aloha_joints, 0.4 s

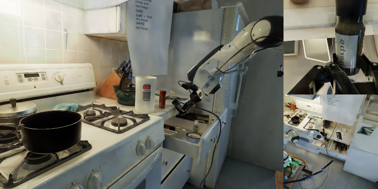R joints -40 42 4 -94 50 158 103, 640 -451 -15, 56 -2 -83, -6 -100 -1, 42. Camera 248 643 317, 54 -82 -20, -83 -56 5
[-0.699, 0.736, 0.071, -1.643, 0.872, 2.764, 1.800, 0.48]

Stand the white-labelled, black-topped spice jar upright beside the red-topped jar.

[-0.781, 0.712, 0.170, -1.676, 1.002, 2.813, 1.640, 0.03]
